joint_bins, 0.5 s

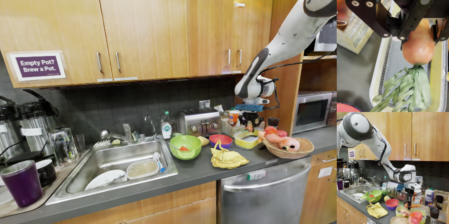R joints 0 21 -23 -121 11 139 43, 527 -217 96, -2 1 -100, -96 -28 2, 33. Camera 80 537 409, 90 -38 -21, -40 -91 -8

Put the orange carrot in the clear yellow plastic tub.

124 137 132 129 134 134 123 1
